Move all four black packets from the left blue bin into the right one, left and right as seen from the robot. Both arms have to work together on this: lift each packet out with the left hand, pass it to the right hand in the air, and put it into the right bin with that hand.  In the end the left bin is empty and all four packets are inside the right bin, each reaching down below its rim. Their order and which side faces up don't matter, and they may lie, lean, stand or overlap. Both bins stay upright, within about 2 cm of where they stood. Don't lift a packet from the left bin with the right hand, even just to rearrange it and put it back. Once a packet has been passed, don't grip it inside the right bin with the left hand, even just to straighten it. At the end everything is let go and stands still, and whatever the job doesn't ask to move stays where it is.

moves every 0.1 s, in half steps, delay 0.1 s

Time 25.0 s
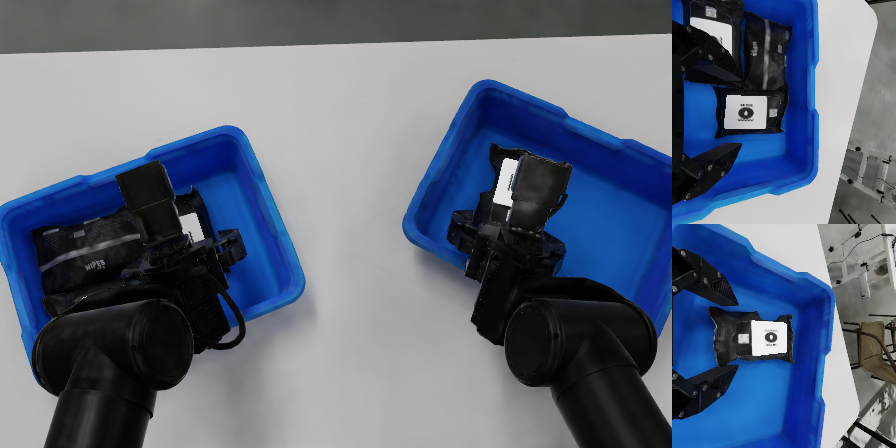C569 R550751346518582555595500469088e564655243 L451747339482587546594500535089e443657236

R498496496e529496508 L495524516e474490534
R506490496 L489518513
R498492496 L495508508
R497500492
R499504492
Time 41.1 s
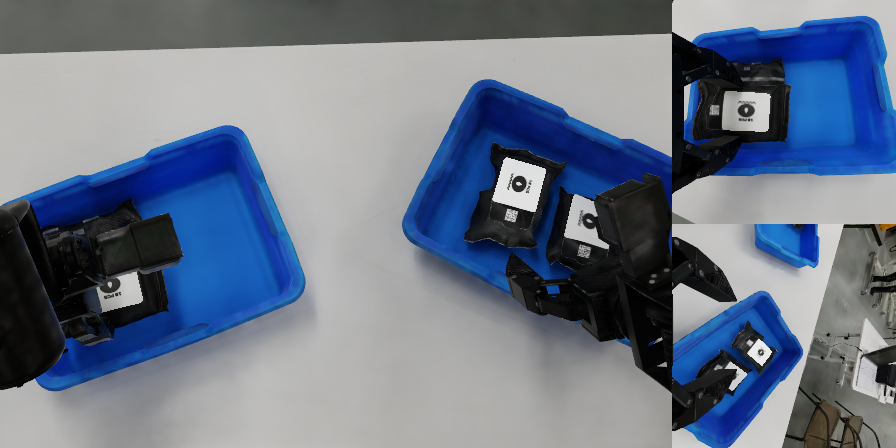C569 R552715330474575561590496543094e613634228 L429736324497598520529520406068e397625257

R446468500512448497500 L576444523510518493490
R448468498512450497500 L602460521509522491490
R446466500512450497500 L620468526511524489490
R446468498512450497500 L630474523511526489490
R448468502512450497500 L630474523511526489490e540524523
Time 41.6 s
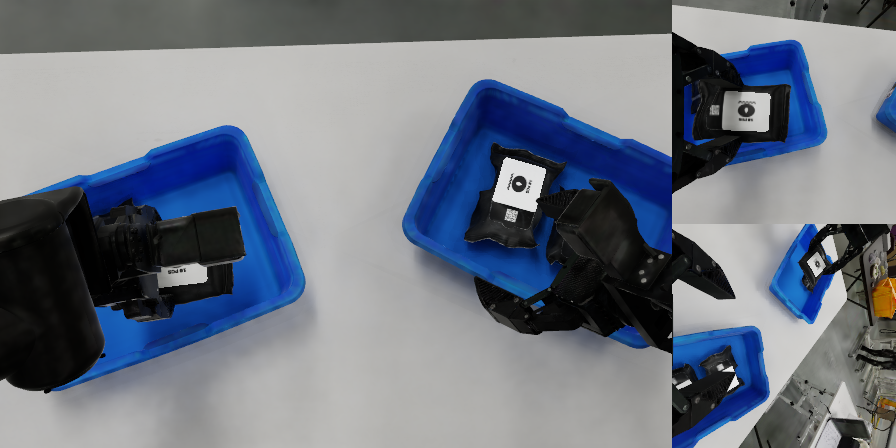C569 R537707328448570550561489579098e617628235 L452725328509596528514526405068e399624261

R448470502512450497505 L630472523511526489490e542522525
R448470504512452499505e486506535 L632476519509526487490
R445486510510462499500e474518534 L630474521511526489490
R441500514508470499500 L624472526511524489490
R447512514506482500500 L602478519509520491490
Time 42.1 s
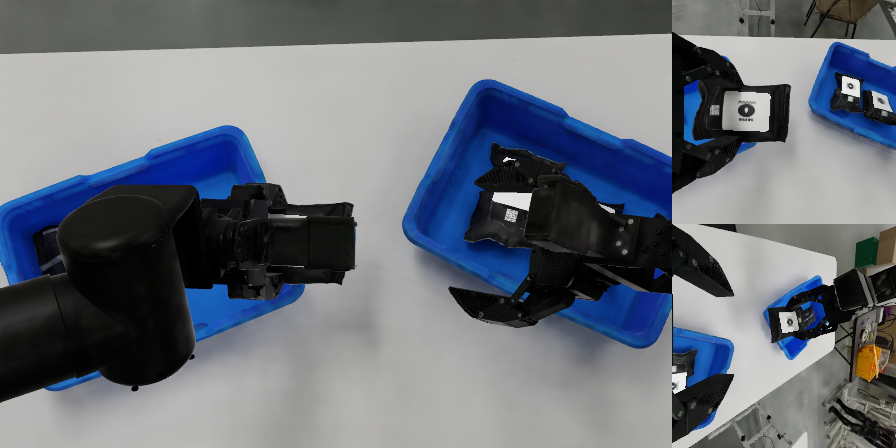C569 R523703327433567531524481595103e615628243 L485719333525591533495535406068e409628268

R459520519 L573484517508514495490
R477514510 L537490510504508498490
R490502505 L513494507
R498498504 L496498506
R498498502 L496498504
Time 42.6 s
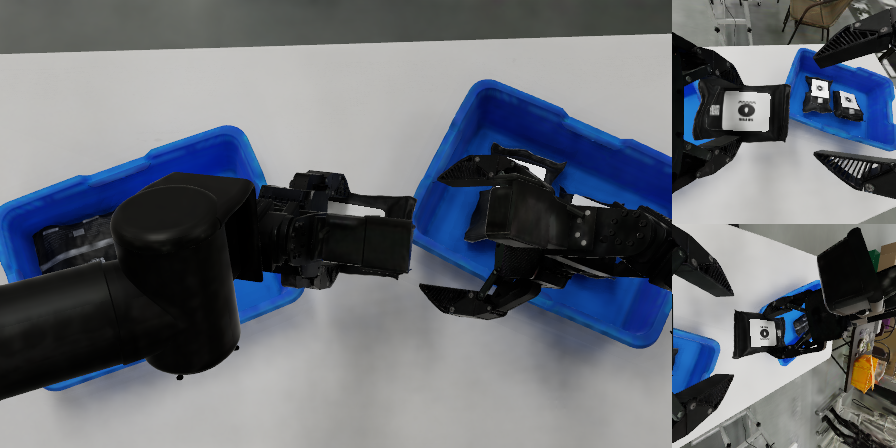C569 R517706329431567529519479596103e610632248 L498717335531589533488538408068e415629271

L498496504
L498498504
L498498504
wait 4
R480518501496500500500
R460534503494500500500
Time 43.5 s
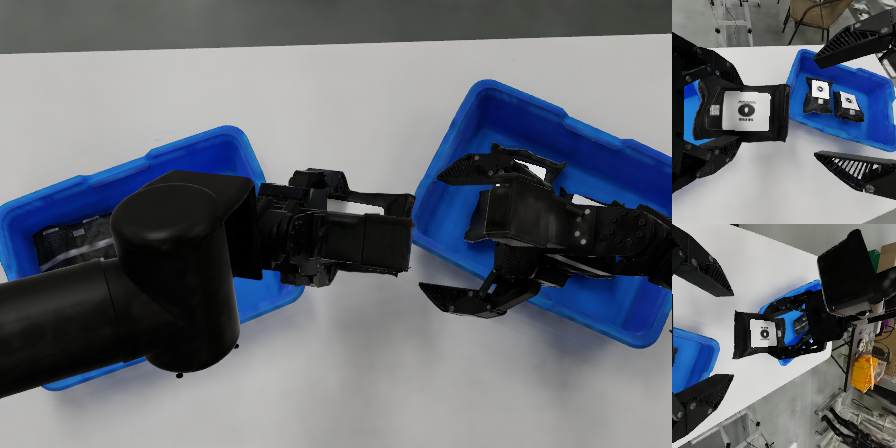C569 R517706330431567528519479596103e609633248 L498716335531589534488539409068e415629272

R454540507
R459538513
R471528512
R480518507
R492508505500500500467
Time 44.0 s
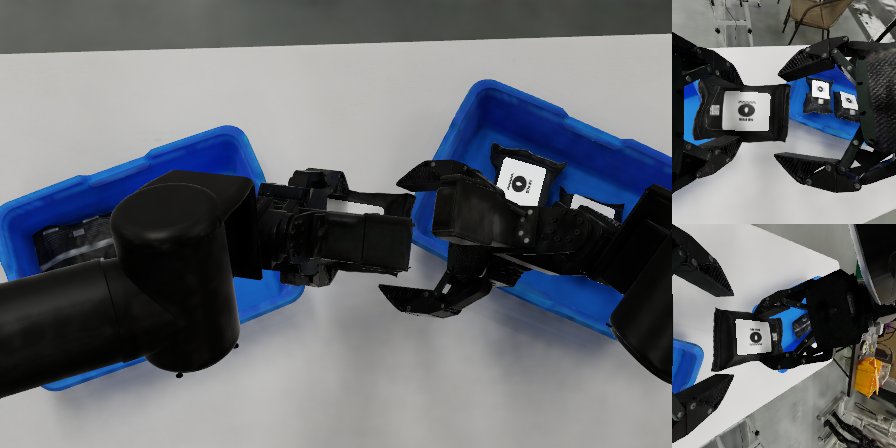C569 R507714331431567527519481596103e601638252 L498716335531589534488539409068e415629272

R500502502500500500467
R504498500500500500460
R508498499500500500470
R506498498500500500482
R506500498500500500484
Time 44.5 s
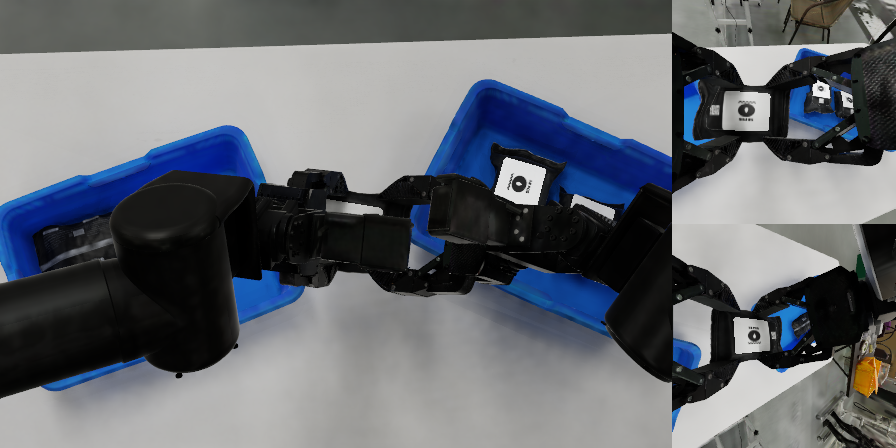C569 R507714332431567527519481596069e600639252 L497717335531589533488539409068e415629272

R504502498498500500484
R504502498498500500484
R504502498
R504502498
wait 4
L498500502500500500520
L498500502500500500520
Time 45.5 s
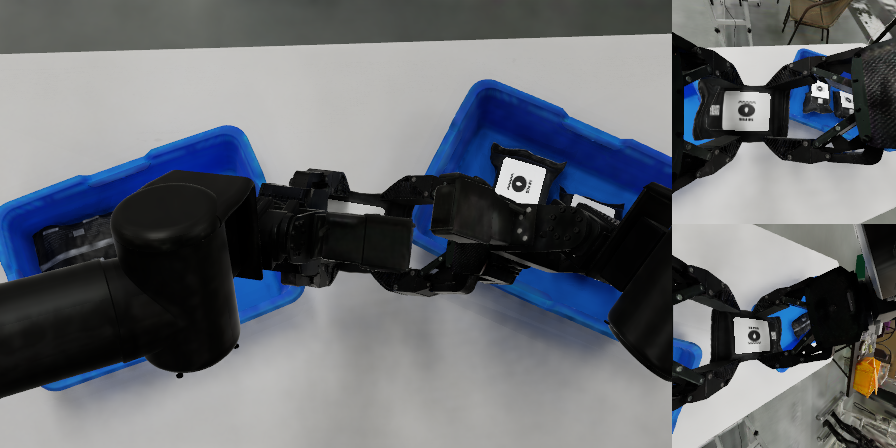C569 R507714332431567527519481596069e600638252 L498716335531589533488539409069e415629272

L498500500500500500516
L502498498500500500507
hold
hold
hold
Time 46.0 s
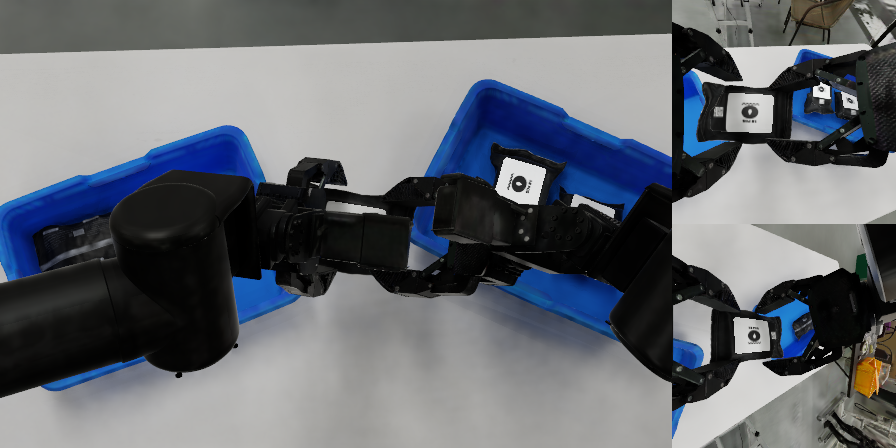C569 R508715332431567526519482596069e600638252 L497716336531589534488539409087e415629271

hold
L500498498500500500516
L500496498500500500516
R518482497500504500490 L481468487500498500512
R539468491500508500490 L464438478500498502505
R552480500500526502490 L427462491504492506483
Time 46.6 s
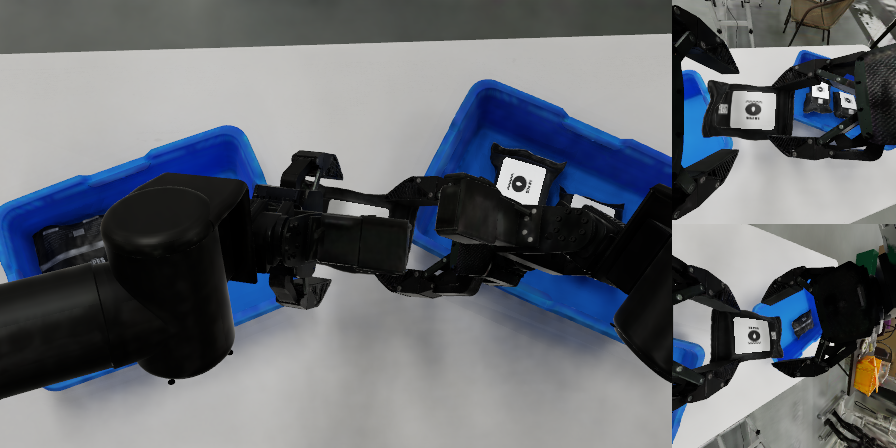C569 R509712331431567528521481596069e602638250 L495712333530589534488539408102e412628270

R551502509498540504490 L396500507509484509482
R544518505497546508490 L368532511507478514466
R545522511499550508490 L366542509507478514475
R543526509497552508490 L360546512509476515466
R537522510497552508490 L358548510507474516477
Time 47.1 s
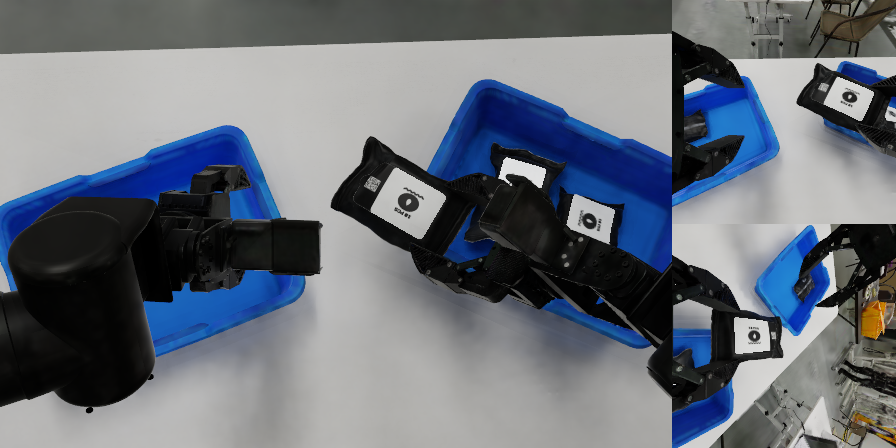C569 R523713336445564553557482580069e605639239 L469713337517588545498546411067e401624263

R539522511497552508490 L360548508507476514466
R537522512497552510490 L360548510507476514476
R539522511497554510490e442540448 L364550507505476516466
R539524511497554510490e432540451 L370550507507478514476e496518468
R539524511497554510490 L400558509505484510481e506526476
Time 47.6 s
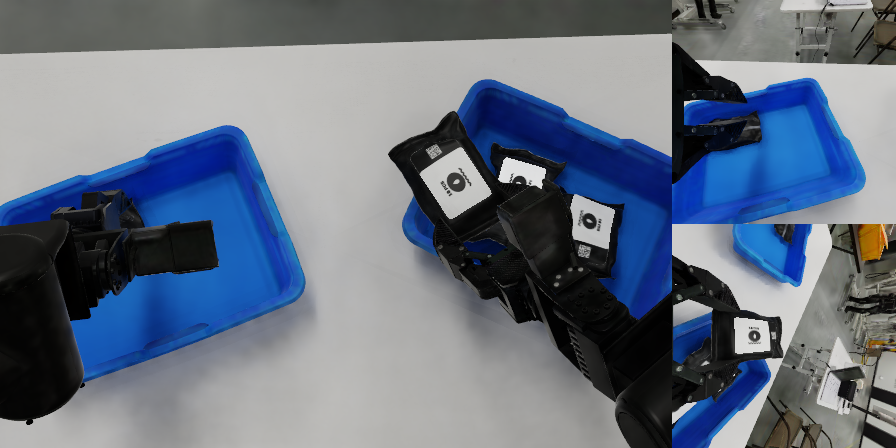C569 R534717341472561574589488544068e595647228 L435724341496584554510554416020e396626255

R539524513497554510490 L424570505501486508491
R537524515499552510490 L465578510500494504500
R535524516499552510490 L485582515
R535528514499550510490 L493570509
R531530516499546510490 L496554504
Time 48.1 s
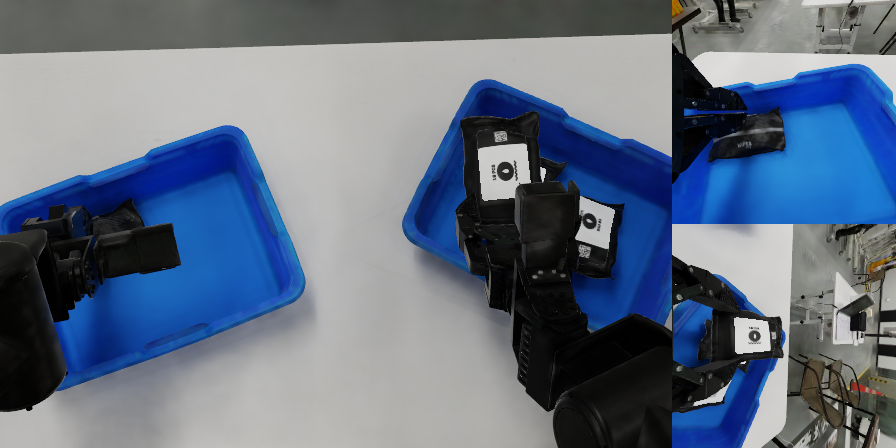C569 R545723345505561579600495497068e578655223 L421740346488583555513556418003e402633254

R527540516499540508490e460508531 L502542500
R523544516501534508490e473504542 L502534494
R515562513500518502490 L503524490
R503578508498508502490 L503518488
R496570502 L512514471492502499500
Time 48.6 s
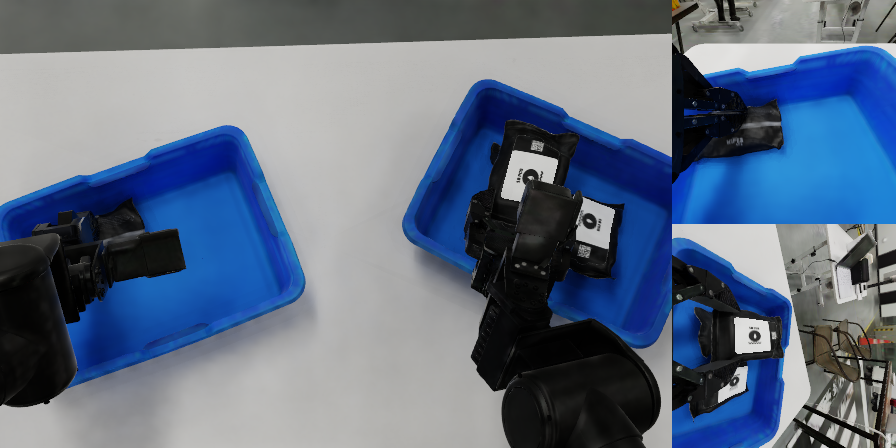C569 R552736348524562575595500469068e567656229 L421747347488582555513557419002e407636256

R496554502e495496542 L521512454486504499500
R498526504e512494533 L526512444484506499500
R504506506 L526512442482508497505
L517496457474500494525
L504480472465490490525
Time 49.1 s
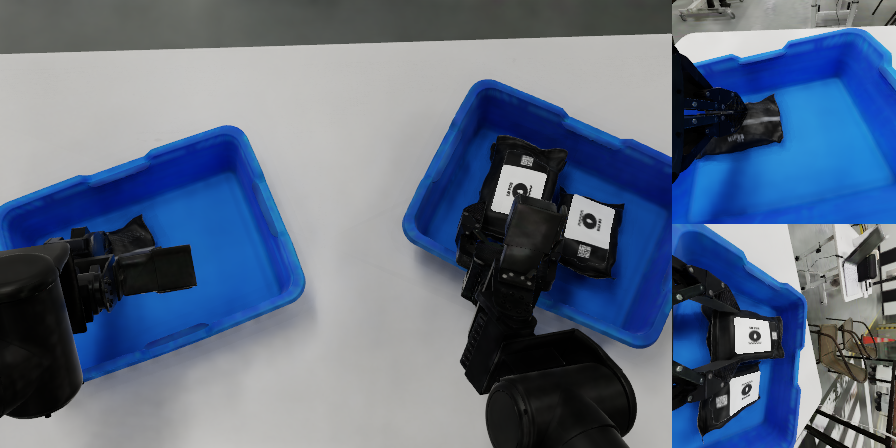C569 R551745348524563574595500469068e565656236 L426748339491588546511547413005e405635256

Re521496513 L499486484467486490540
Re523494516 L495494492471486492529
L497508490469486492539
L501516490471488492527
L499520488471488492539
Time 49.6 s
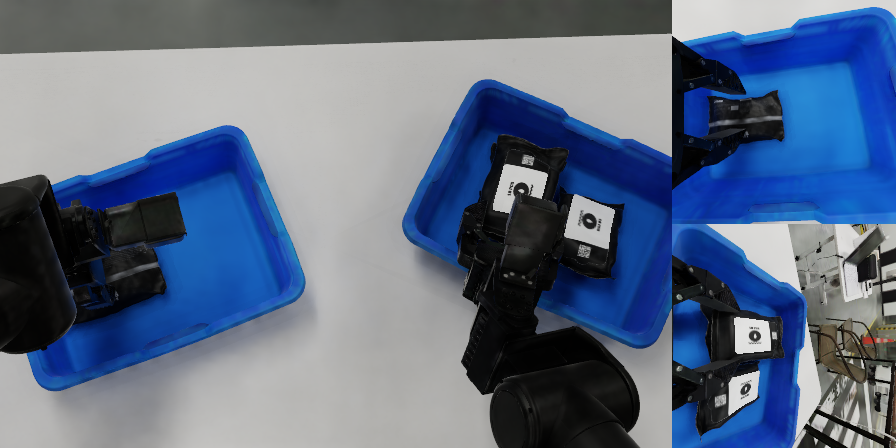C569 R551745348524562574595500469068e567655238 L426747333496599516525517405058e408631263

L499522486469488492527
Re517496513 L500512496484492495518
Re515496513 L500502504498498500506
hold
hold
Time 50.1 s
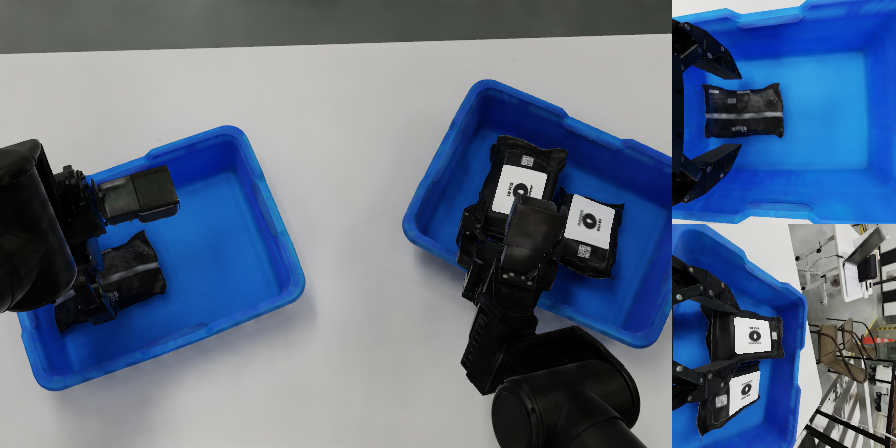C569 R551745348524563574595500469068e569655239 L426750331500600501532501405091e415632269

hold
hold
hold
hold
hold
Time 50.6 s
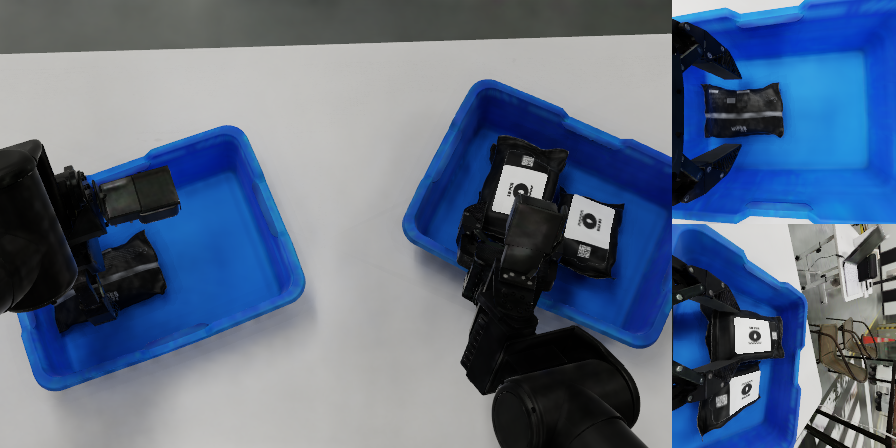C569 R551745348524563574595500469068e569655239 L426750331500600501532501405091e415632269

hold
R500500500500500500529 L498506496
R500500500500500500529 L498512494
R500498500502500500524 L499514490498498498500
R500498500502500500510 L504514494
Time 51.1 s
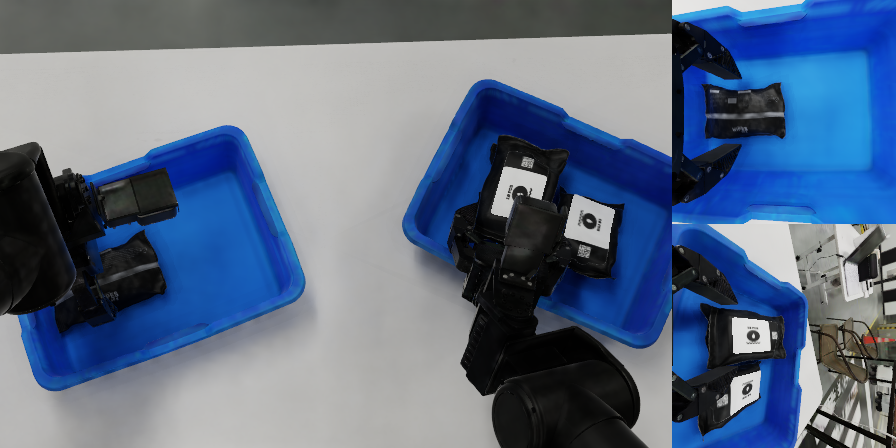C569 R551745348524563574595500469091e569655239 L425751331499600501532501405091e416632269

Re513496509 L504516496
Re515496511 L506516498
R500492502 L506516498
R498490496 L504516498
R497494490 L504514498
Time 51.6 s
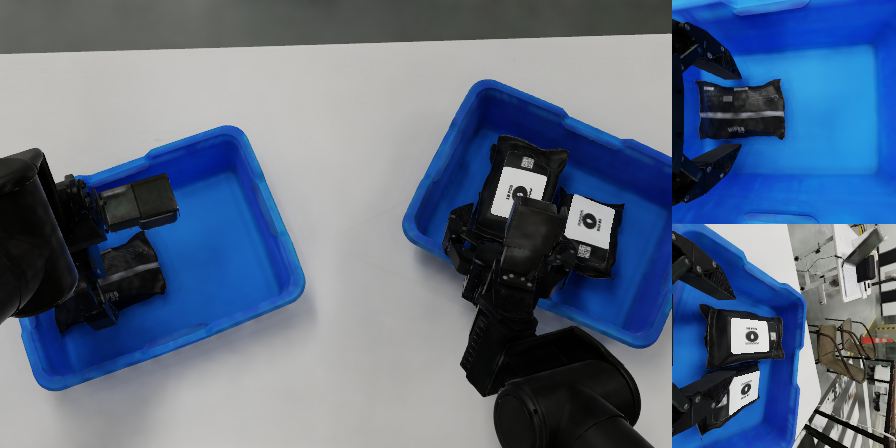C569 R551744348524562575595500469097e571654240 L425755331500600501532501405091e419634269

R499500490 L504510496
R499504492 L506504498
R500504494 L504502498
R500504494 L504502498
R500504494 L504502498
R500504494 L504502498
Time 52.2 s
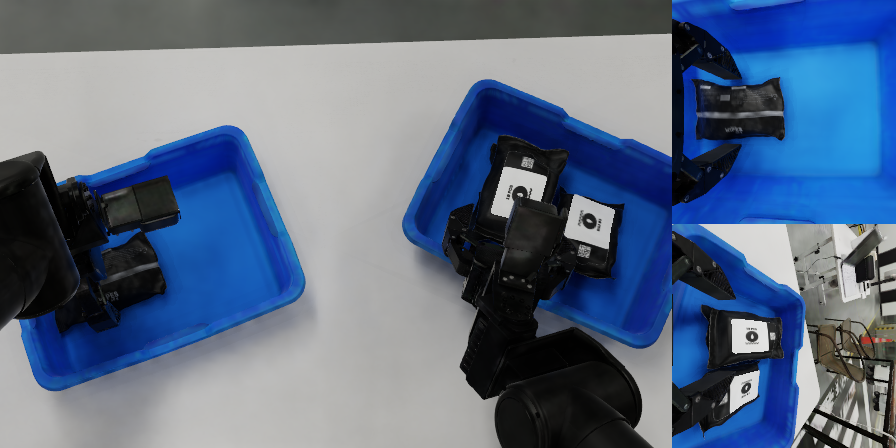C569 R551744347524562575595500469097e572654239 L425756331500600501532501405091e420634269

hold
hold
hold
hold
hold
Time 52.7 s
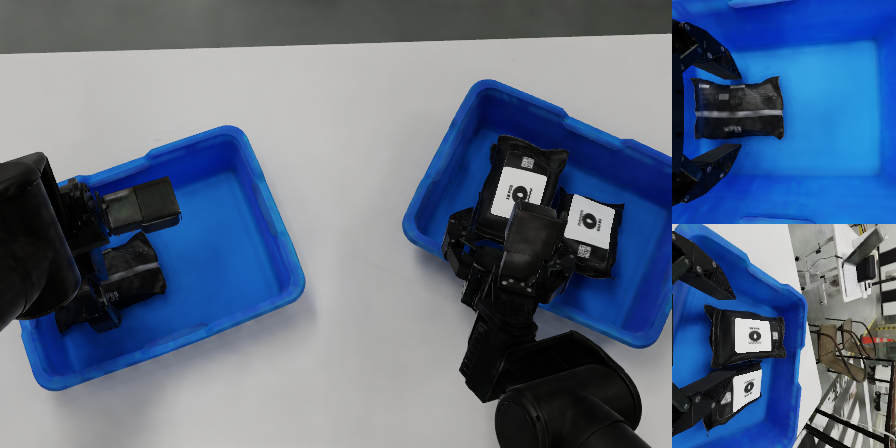C569 R551744347524562574595500469097e573654239 L426756330500600500532500405091e420634269

R498466496500492498500 L500500500500500500477
R495436490500484498500 L500500500500500500477
R493418484502476498500 L500498500500500500465
R490418475502470496500 L500498500500500500477
R484430475502464494500 L500500500500500500484
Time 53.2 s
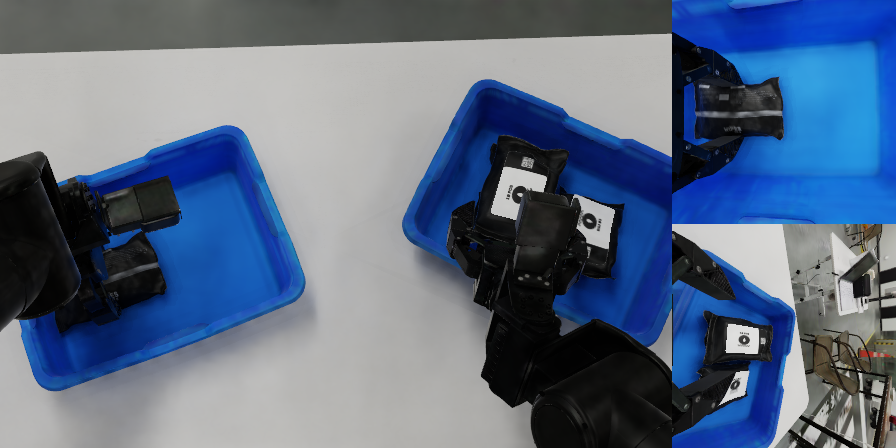C569 R549731345516562577598499481097e585651236 L426756330500600500532500405066e420634269

R480444477502460494500 L500500500500500502487
R474456478502456494500 L502480500502502500487
R474460478501454492500 L506460502502504500487
R473464480503452492500 L502430504502504500490
R471464484505450492500 L507408510504506498490
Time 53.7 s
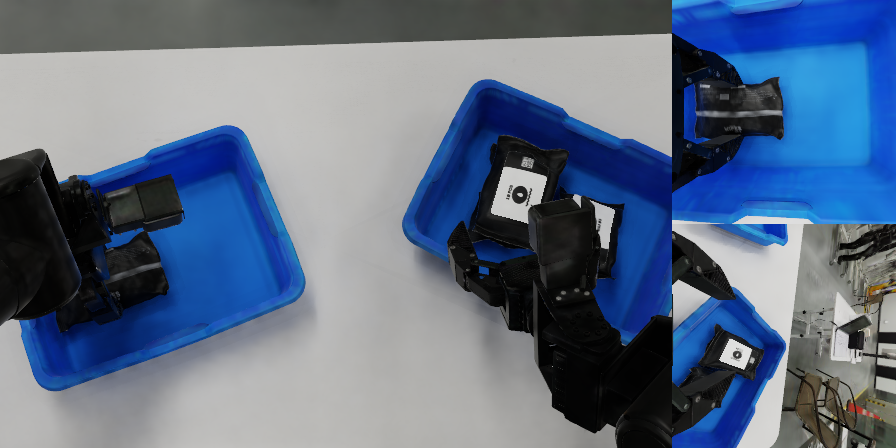C569 R542718339488560579598494520097e604641235 L428751329500600500531500405065e415632268

R473468482503452492500 L515402515506510496490
R473466484503452492500 L521406515508510497490
R473466486503452492500 L547422515510514495490
R473466486503452492500e527466514 L569438513510518493490
R471464486503452492504e521470515 L595456512509520491490
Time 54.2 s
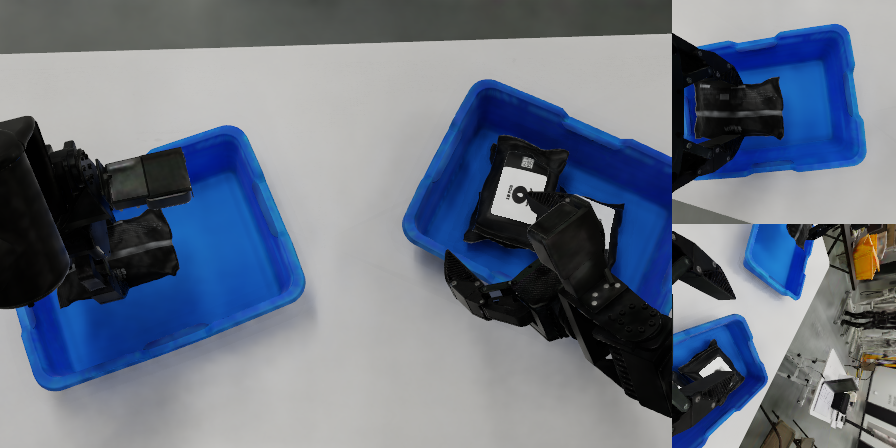C569 R534710334458560568579487560097e615630239 L437730331505600505522503402065e403624266

R471466486504452494500 L613468510509524491490
R473466486504452494505 L625472509511526489490
R473466488504452494500 L627472511511526489490e533518514
R471468490506454494500 L625474509511526489490e537518515
R471470492506456494500 L633476505509526487490
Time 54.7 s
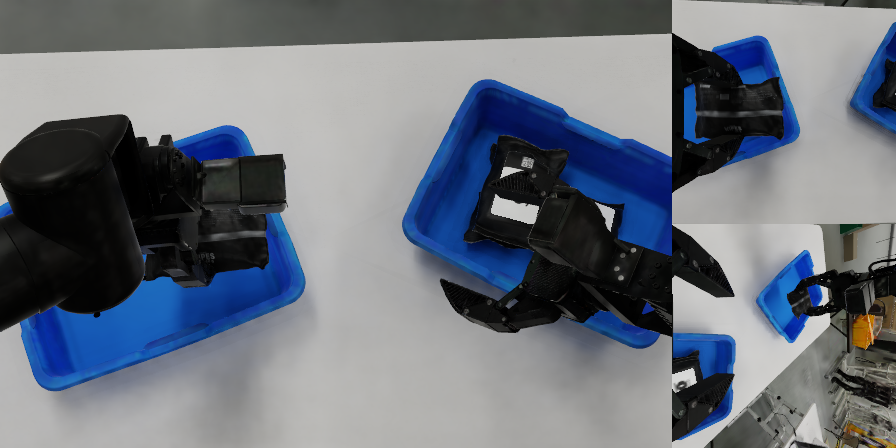C569 R525703329435562544543482588102e618624244 L465723334515598511502511401065e408625270

R466486496504464494500 L627476507511526489490
R458496507504470496500 L627472511511524489490
R455510509502484498500 L601478507509520491490
R463518517 L575482509508516493490
R476514506 L533492508504508498490
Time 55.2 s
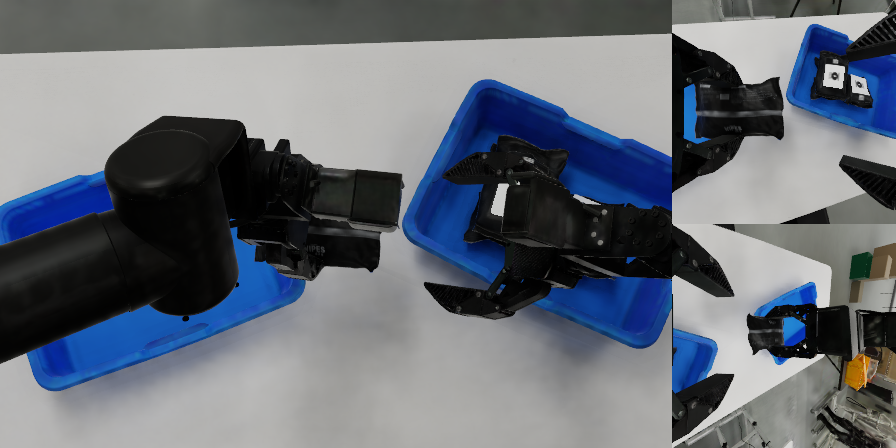C569 R517702329429565529519479596102e615625251 L495717334527595514483519403065e418628275

R490504501 L510496505
L498498504
L498498504
L498498504
L498498504
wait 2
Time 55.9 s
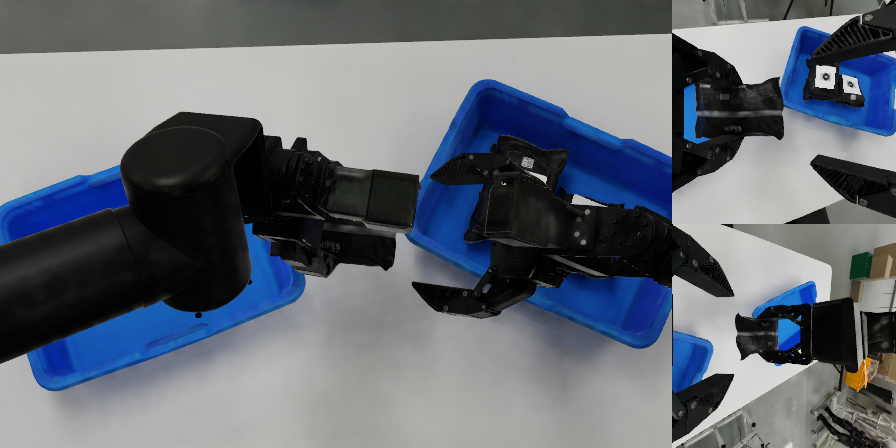C569 R515703329429565529519479596102e612627253 L497717335528595515481520404065e420628276

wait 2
R478520505502502502500
R457540513504502504500
R448546508
R454542507
R467526510
R476516508
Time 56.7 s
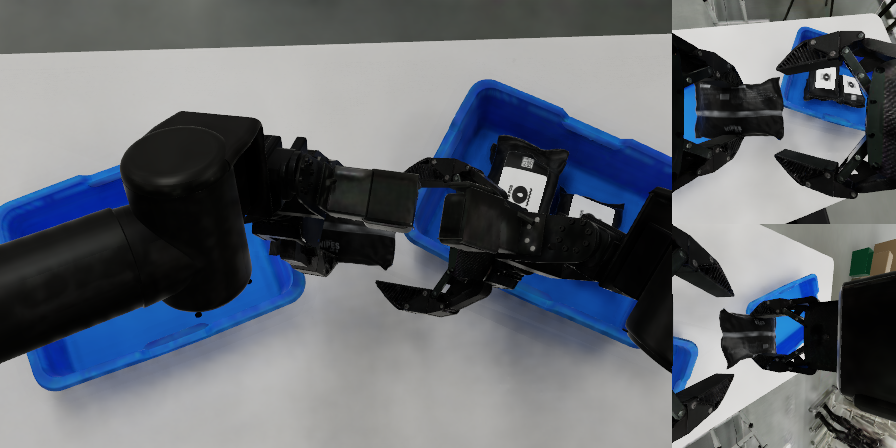C569 R506712332429563530521477595102e604633255 L497717335528595515481521404065e420628276

R490508505500500500468
R498502500500500500468
R504498498500500500460
R506496498500500500470
R506498498500500500482
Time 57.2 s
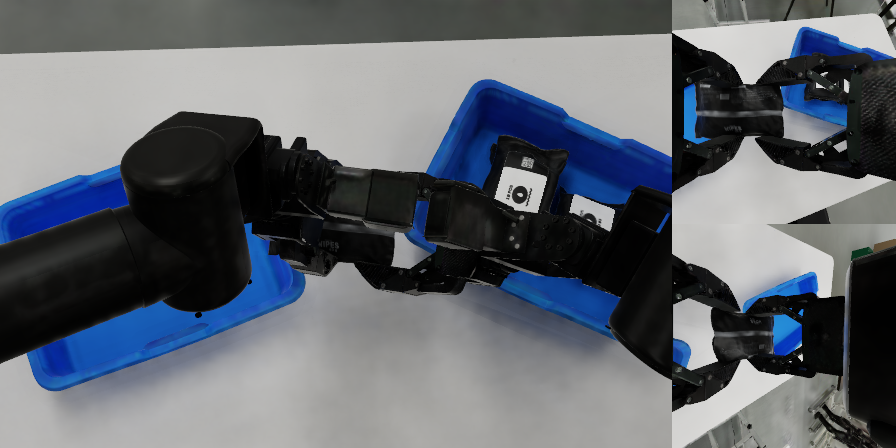C569 R504713333428563531521477595069e602635256 L497717335528595515481521404065e420628276

R504500496500500500485
R502500496500500500486
R502500498500500500486
hold
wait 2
L498500500500498500523
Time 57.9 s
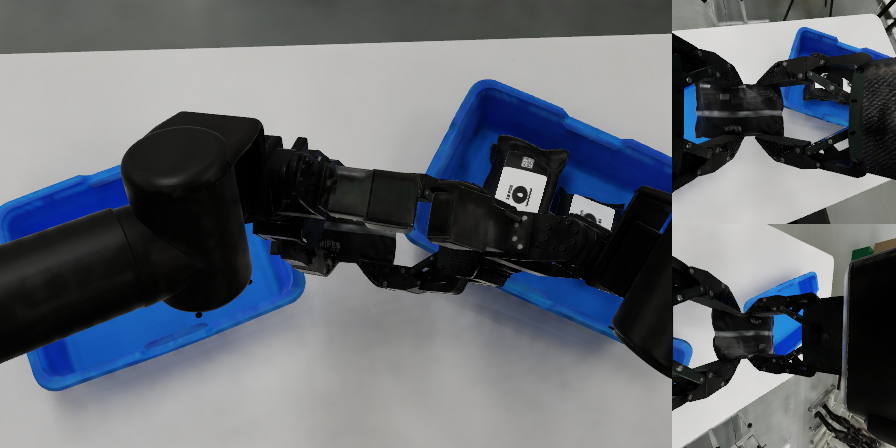C569 R505712333429563531521477595067e602635256 L498717335528595515481521404065e420628276

L498500500500498500523
L500500500500500500518
L500502498500500500507
hold
hold
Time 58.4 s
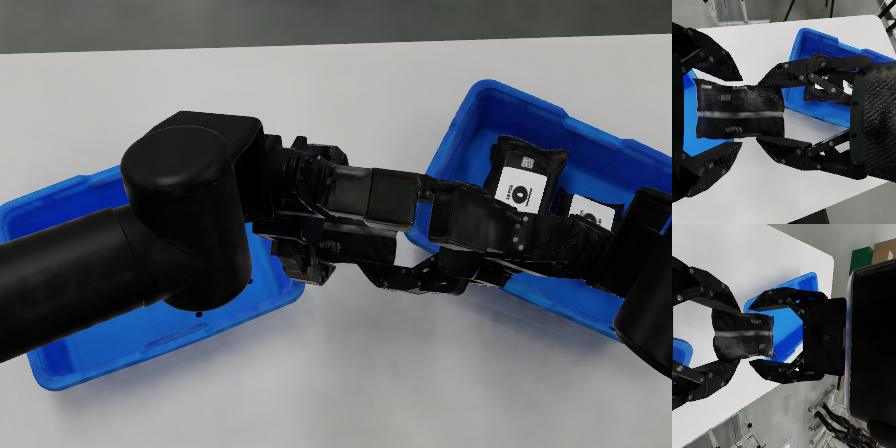C569 R505712333428563531521477595067e603634256 L497716335528595515481521404087e420628276

hold
hold
L500498500500500500516
L498496500500500500516
R524486492498504502490 L486462495500500500512
R547472485498508502490 L473430490500500500505
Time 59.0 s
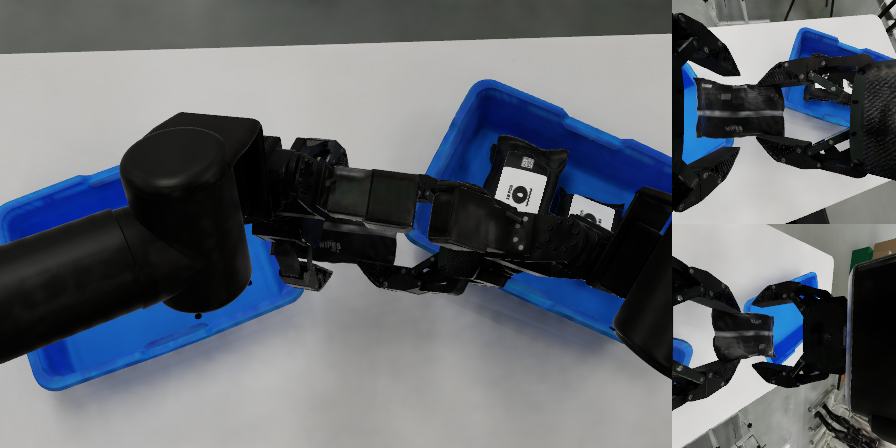C569 R505712332428562531521477595067e603634255 L497716334528595515482520404100e419627275

R568486493500526502490 L453426493
R572506501500542506490 L437442490
R572524495497550508490 L419458488
R574530495495554510490 L413462488
R572530497497554510490 L411464486
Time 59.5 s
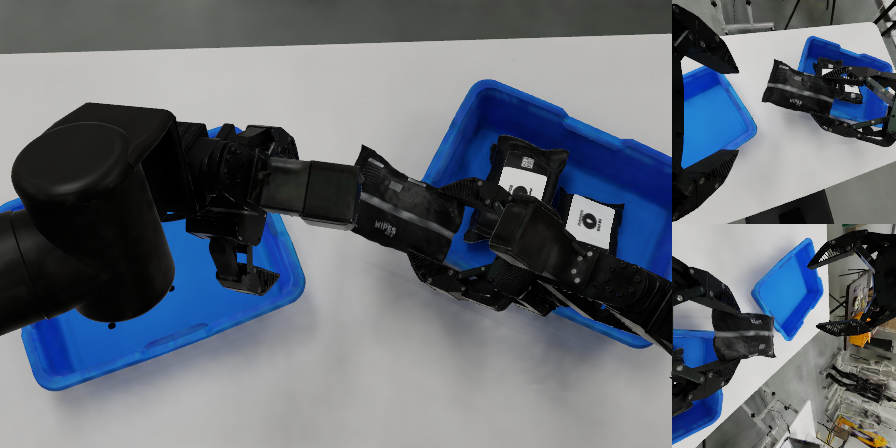C569 R522710334439558554552479583067e612632244 L483702330528595515481520404103e404620271

R572530497497554508490 L411464486
R568528497497554510490 L429472489
R564526498497552512490e482528443 L445478494
R568530497497552510490e474532444 L476488496
R570530499497556510490 L492494501
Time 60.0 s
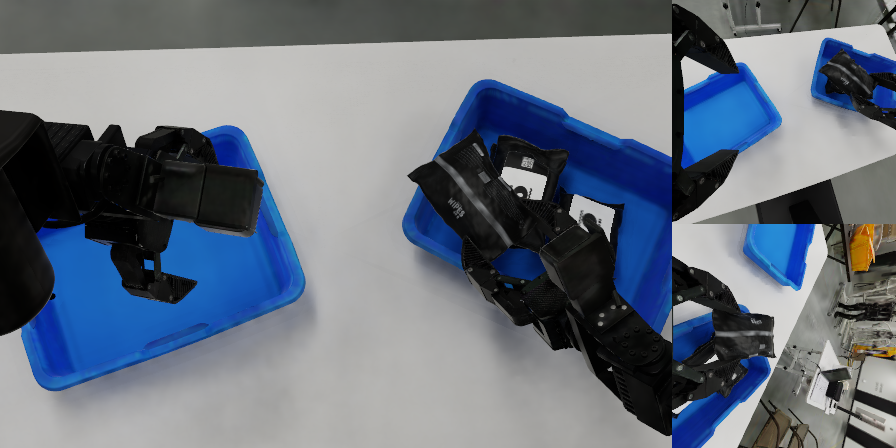C569 R541716336467555577587485547067e610636232 L465695327528595515482521404103e392613262

R568528499497556512490
R566526501499554512490
R568528501499554510490
R566530501497554510490
R560532502499550510490
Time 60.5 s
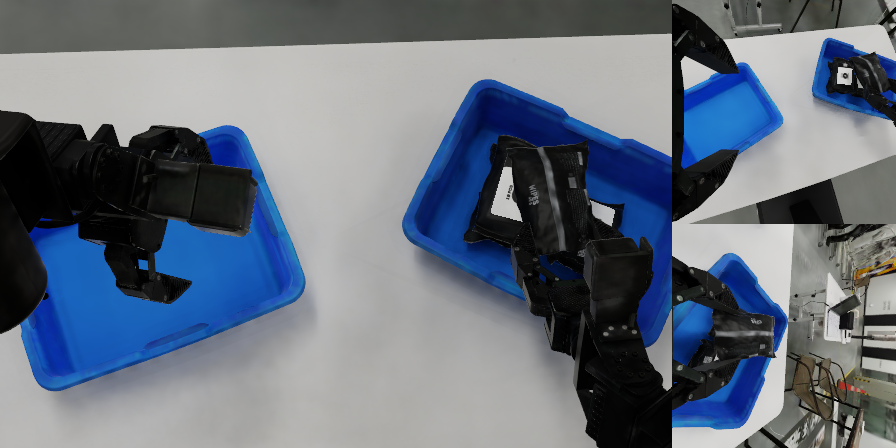C569 R560723337504554584600494499067e601644223 L465695327528595515482521404103e391612261

R554536504499546510490
R538558501499534508490
R522570504500520504490
R508568503500510502490
R500560504
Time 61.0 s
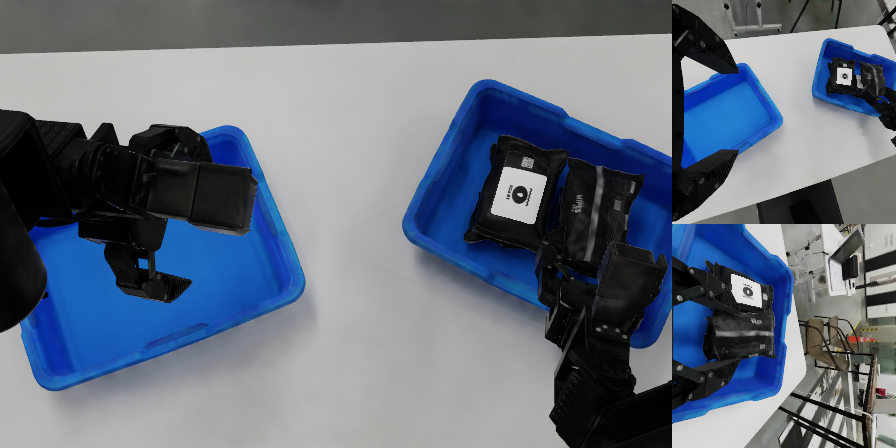C569 R571736337525556579595499470067e588651223 L465695327528595515482521404103e391612261

R496534504
R496510504
R497496508
R496496504
R496496504
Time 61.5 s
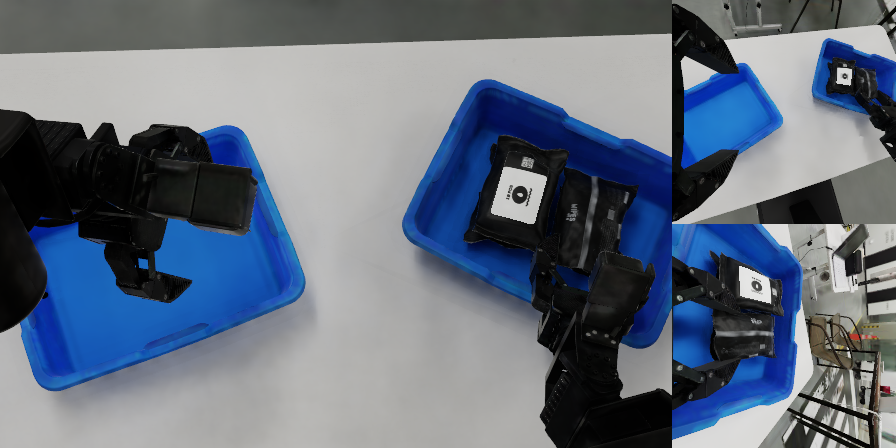C569 R571742337526556579595500469067e582653226 L465695327528595515482521404103e391612261

R498498504
hold
hold
hold
R500500500500500500531
R500500500500500500531
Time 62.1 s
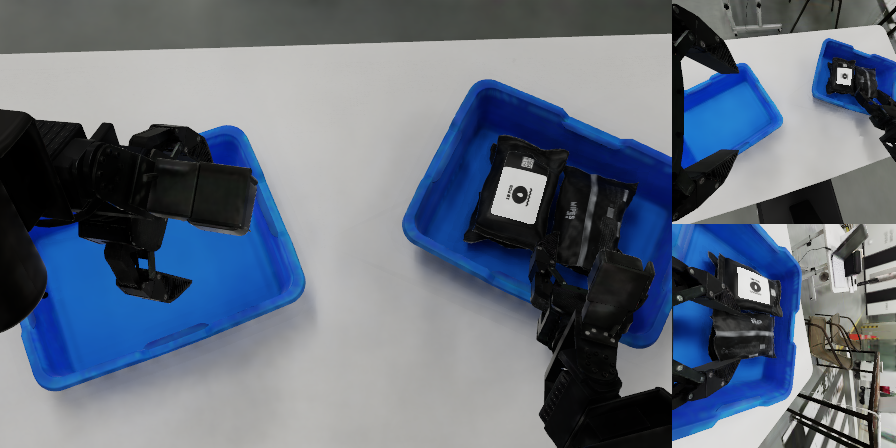C569 R571742338526556579595500469069e582653226 L465695327528595515482521404103e391612261

R500498498500500500525
R498498498500500500510
R497490488
R496482478
R494468464
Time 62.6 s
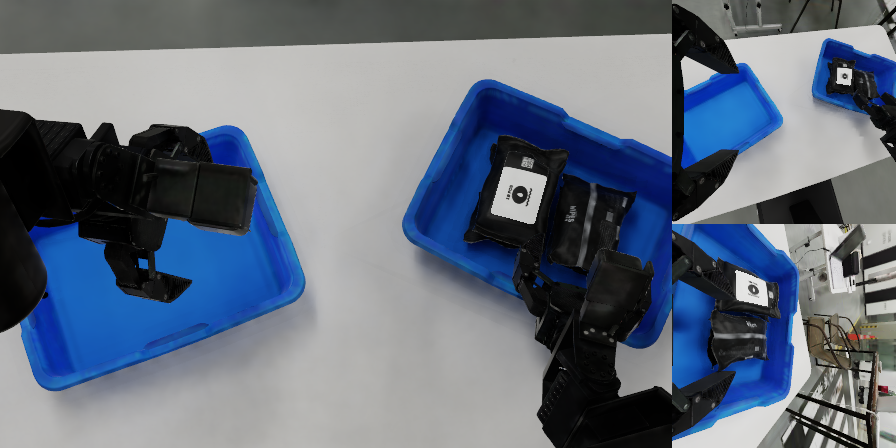C569 R570740337526555579595500468097e584653224 L465695327528595515482521404103e391612261

R491456455
R489438451
R486424449
R486412449
R488406447
